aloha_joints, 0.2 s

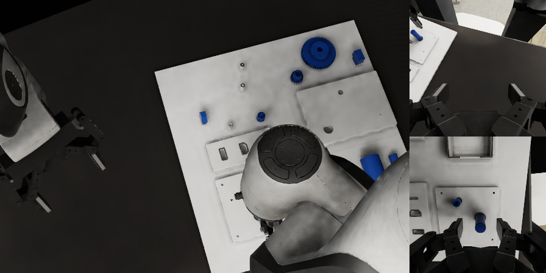R joints 34 -2 -12 -170 -2 169 78, 295 -127 56, 0 0 -100, -99 15 0, 51. L joints -8 9 -3 -124 -12 106 115, 421 119 189, -46 -12 -88, -26 97 0, 85. Camera 168 33 1017, 28 -13 -95, -42 -91 0
[-0.136, 0.151, -0.057, -2.163, -0.209, 1.856, 2.002, 1.00, 0.600, -0.031, -0.215, -2.969, -0.031, 2.941, 1.356, 0.60]

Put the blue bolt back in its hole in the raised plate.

[-0.136, 0.151, -0.057, -2.163, -0.209, 1.856, 2.002, 1.00, 0.600, -0.031, -0.215, -2.969, -0.031, 2.941, 1.356, 0.13]
